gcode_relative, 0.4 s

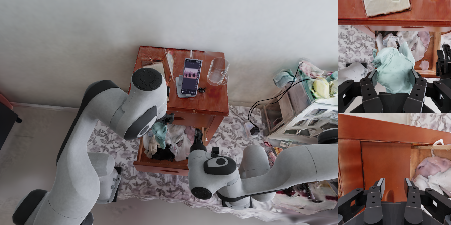R 154 -115 286, 86 -6 -51, -51 3 -86, 35. L 125 74 468, 14 -1 -99, -5 -100 0, 56. Camera -192 24 1133, 48 0 -88, 4 -100 2

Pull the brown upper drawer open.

T1 G91 G1 X20.9 Y37.2 Z-17.3 A-0.2 B-3.8 C0.1 S35.4
T2 G91 G1 X-0.4 Y-1.2 Z-0.2 A0.1 B0.1 C-0.1 S17.7
